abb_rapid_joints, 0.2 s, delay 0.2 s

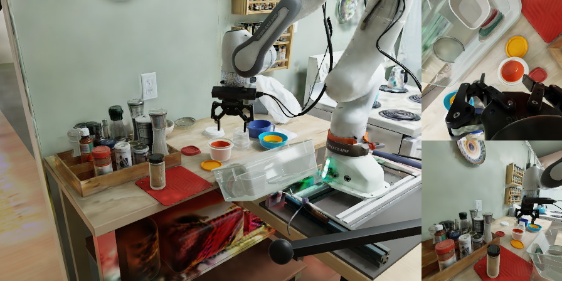R joints 9 -16 30 -158 17 144 71, 300 236 115, -2 3 -100, 73 69 1, 87. Camera -598 973 572, 75 -54 -39, -58 -81 0
MoveAbsJ [9.4,-15.7,30.1,-158.3,16.7,144.2,70.8], vmax, fine, tool0;
g_MoveTo 87.2;

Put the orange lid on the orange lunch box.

MoveAbsJ [7.4,-1.8,37.3,-151.6,9.6,151.4,94.0], vmax, fine, tool0;
